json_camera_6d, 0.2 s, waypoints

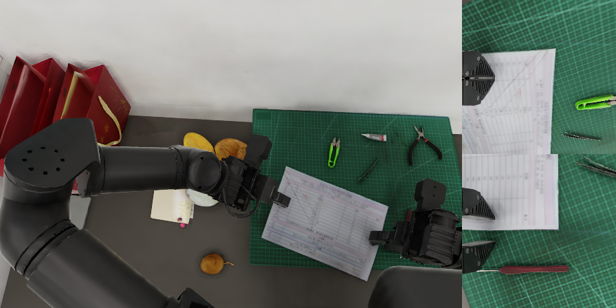R 394 232 812, 0 31 95, 93 36 -12, 30. L 140 127 828, 53 35 77, 76 20 -62, 0. Camera 856, 1 -32 -95
{"right": {"position": [0.394, 0.232, 0.812], "rotation": [0.378, -0.878, 0.293, 0.926, 0.359, -0.116], "gripper": 0.030}, "left": {"position": [0.140, 0.127, 0.828], "rotation": [0.370, -0.916, 0.154, 0.761, 0.204, -0.616], "gripper": 0.000}}

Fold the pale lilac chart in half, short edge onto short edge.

{"right": {"position": [0.393, 0.233, 0.814], "rotation": [0.377, -0.879, 0.291, 0.926, 0.360, -0.112], "gripper": 0.030}, "left": {"position": [0.142, 0.128, 0.832], "rotation": [0.370, -0.916, 0.153, 0.762, 0.205, -0.614], "gripper": 0.000}}
